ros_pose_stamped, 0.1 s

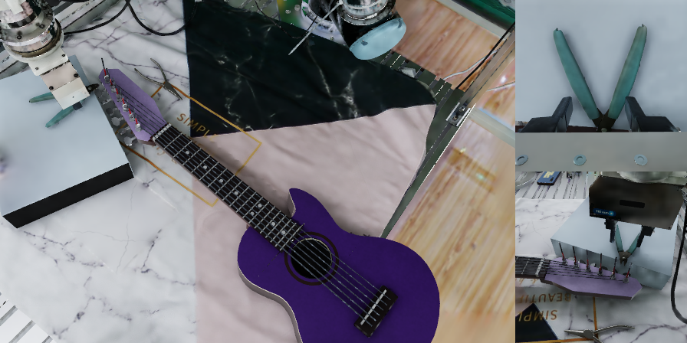R 583 -223 81, -6 2 -100, -29 -96 0, 51. Camera 795 335 758, -40 -24 -88, -61 79 6
pose: {position: {x: 0.5829, y: -0.2231, z: 0.0812}, orientation: {x: -0.989, y: 0.144, z: 0.030, w: 0.004}}
gripper: {position: 0.0511}

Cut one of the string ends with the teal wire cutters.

pose: {position: {x: 0.5836, y: -0.2181, z: 0.0815}, orientation: {x: -0.989, y: 0.145, z: 0.030, w: 0.005}}
gripper: {position: 0.0522}
